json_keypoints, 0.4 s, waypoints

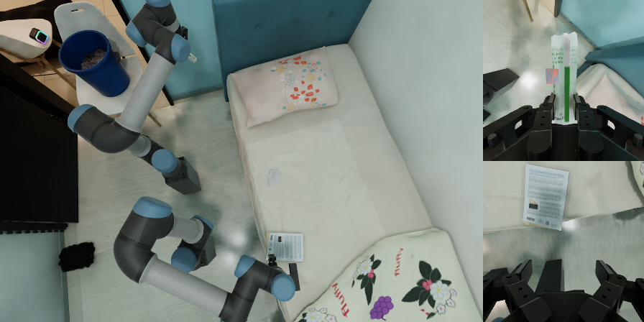R 375 -388 303, 0 0 -100, -17 -98 0, 85. L 241 633 515, 7 9 -99, 76 64 11, 22. Camera 296 -181 1401, 7 26 -96, 96 -27 0
{"right": {"points": [375.1, -388.1, 423.1, 384.1, -336.2, 303.2, 365.8, -439.5, 303.0]}, "left": {"points": [232.6, 622.5, 633.7, 257.0, 646.7, 516.8, 224.8, 619.9, 512.2]}}

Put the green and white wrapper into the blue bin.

{"right": {"points": [375.2, -388.1, 423.2, 384.2, -336.1, 303.3, 366.0, -439.5, 303.1]}, "left": {"points": [107.0, 749.1, 622.1, 118.2, 783.2, 506.9, 108.3, 761.3, 502.1]}}
